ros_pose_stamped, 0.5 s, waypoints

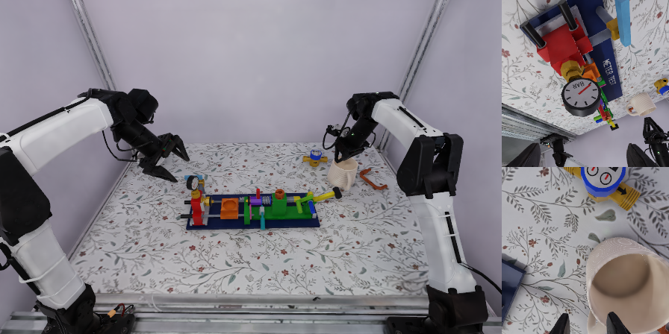R 508 -299 127, 19 20 -96, 50 -86 -8, 28. L 335 222 229, 11 -52 -84, 90 -31 31, 68. Camera -173 6 660, 77 2 -64, 1 -100 -2
right_pose: {position: {x: 0.5084, y: -0.2986, z: 0.1266}, orientation: {x: -0.958, y: -0.252, z: -0.116, w: 0.074}}
right_gripper: {position: 0.0283}
left_pose: {position: {x: 0.3351, y: 0.2220, z: 0.2286}, orientation: {x: 0.803, y: 0.527, z: -0.100, w: 0.260}}
left_gripper: {position: 0.0681}

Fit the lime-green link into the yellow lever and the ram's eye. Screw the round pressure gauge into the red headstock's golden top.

right_gripper: {position: 0.0289}
left_pose: {position: {x: 0.3395, y: 0.2092, z: 0.2137}, orientation: {x: 0.785, y: 0.614, z: -0.005, w: 0.078}}
left_gripper: {position: 0.0682}
